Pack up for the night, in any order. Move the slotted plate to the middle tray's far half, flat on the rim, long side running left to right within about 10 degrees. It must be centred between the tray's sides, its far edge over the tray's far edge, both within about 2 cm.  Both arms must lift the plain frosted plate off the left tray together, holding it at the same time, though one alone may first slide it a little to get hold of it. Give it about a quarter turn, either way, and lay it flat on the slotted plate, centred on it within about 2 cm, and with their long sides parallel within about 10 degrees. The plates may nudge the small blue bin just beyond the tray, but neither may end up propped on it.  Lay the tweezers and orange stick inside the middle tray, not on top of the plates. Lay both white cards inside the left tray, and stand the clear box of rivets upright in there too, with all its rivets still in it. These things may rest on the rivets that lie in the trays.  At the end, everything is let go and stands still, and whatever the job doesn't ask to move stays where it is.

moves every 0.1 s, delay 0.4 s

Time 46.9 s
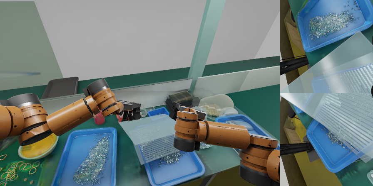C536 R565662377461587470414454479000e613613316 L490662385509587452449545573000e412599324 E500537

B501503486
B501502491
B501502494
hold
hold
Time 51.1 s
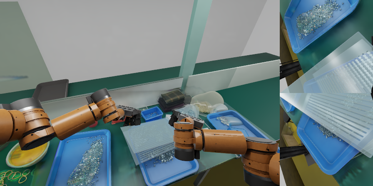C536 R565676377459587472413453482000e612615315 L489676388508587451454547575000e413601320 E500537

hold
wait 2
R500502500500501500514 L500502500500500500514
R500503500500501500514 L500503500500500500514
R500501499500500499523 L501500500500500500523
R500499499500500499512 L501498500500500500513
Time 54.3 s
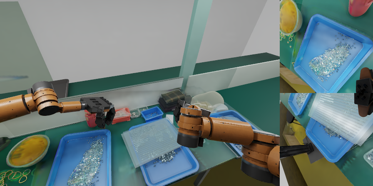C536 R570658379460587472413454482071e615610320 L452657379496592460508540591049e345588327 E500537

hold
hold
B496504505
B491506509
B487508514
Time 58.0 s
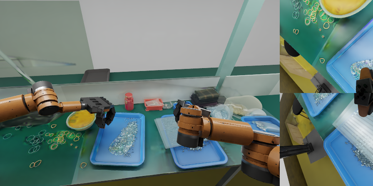C537 R569659379460587472413454482071e615611320 L451658379496592460508540591049e345588327 E500537

B482511520
B481511520
B481511521
B481511521
B481511521
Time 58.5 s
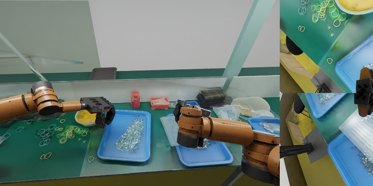C536 R567657384460587471413454482071e613609325 L449656383496592460507540591049e344586330 E500537

B481511521
B481511521
B481511521
B482511521
B486508516
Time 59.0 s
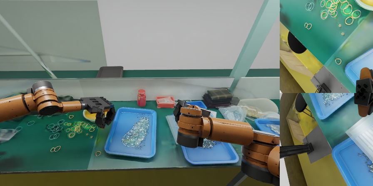C535 R564651386460587471413454481071e610604327 L446650384497592460506540591049e341581330 E500537

B491506511
B495504507
hold
hold
hold
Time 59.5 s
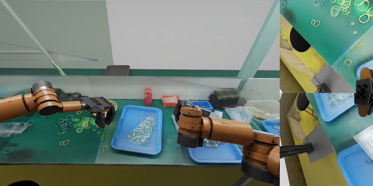C537 R562656385460587471413454481071e609608326 L444654384496592460507540591049e339585332 E500537

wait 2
R501503498504498498505 L498500499
R502506495507495495505 L496500498
R503510491511490490512 L495500498
R504513488515487487511 L494500498e496487502
R505515486515486486513 L491501496e493484501
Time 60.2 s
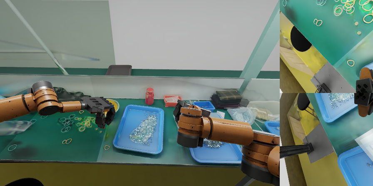C536 R562659380460588473413455481073e608611320 L444657380496592460508540591049e337587329 E500537

R505516487515486486511 L488499496
R505517487516486486513 L485500494
R505518487516486485510 L482501492
R505520491510491490506e505513483 L480501491
R504522496505496495500e503511484 L479500491
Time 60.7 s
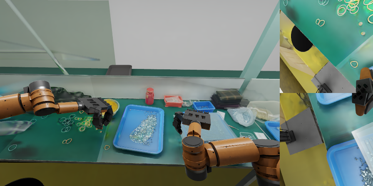C536 R564664375484598491413482454096e613618313 L440657379496591460508540591049e334583329 E500537

R503520499502498498500 L480500492
R503517501 L481501493
R506509504 L484501493
R508502505 L486501494
R508500506 L490500496e494490497
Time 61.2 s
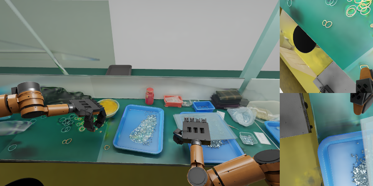C536 R566675371502599510422508439111e616625306 L430657374496592460509540591048e326579325 E500537

R508500507 L493500497e497491499
R507500506 L495500498
R507499505 L495500498
R504499503 L497500499
hold
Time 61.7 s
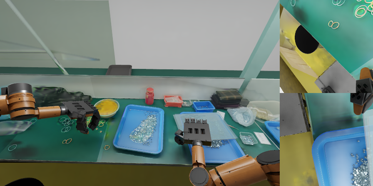C536 R569678373502599510422508438112e619625306 L423657371496591460508540591048e320574321 E500537

hold
hold
R498495498
R495490496
R497477496
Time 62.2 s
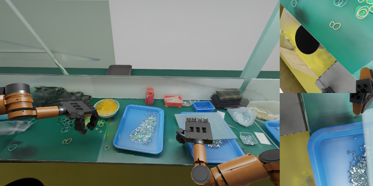C536 R571678375502599510422508438112e621624307 L422657371496592460508540591048e319573321 E500537

R501465497
R527478498499498500500
R551494498497497501500
R562502498497497500500
R565505498497497500500
R566506498497497500500e569478479
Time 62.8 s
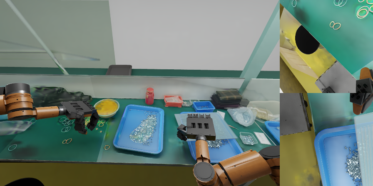C536 R574667373502600510423508437111e629621308 L421657370496592460508540591048e319573321 E500537

R566506498497497500500e566472474
R567506497496497499500
R567505498497496499500
R566505498497497499500
R568506497497497498500
